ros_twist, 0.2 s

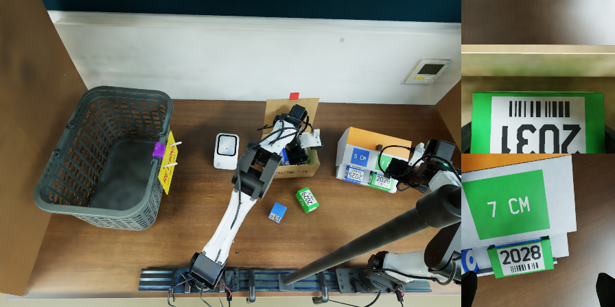R 313 -400 139, 45 -21 -87, -43 -90 0, 89. L 446 -97 44, 3 -50 -86, -100 -8 1, 77. Camera -119 211 940, 54 -3 -84, 0 -100 4

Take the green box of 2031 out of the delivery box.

right_twist: {linear: {x: 0.000, y: 0.000, z: 0.000}, angular: {x: 0.00, y: 0.00, z: 0.00}}
right_gripper: {position: 0.089}
left_twist: {linear: {x: -0.010, y: 0.004, z: 0.091}, angular: {x: -0.04, y: -0.04, z: -0.01}}
left_gripper: {position: 0.071}
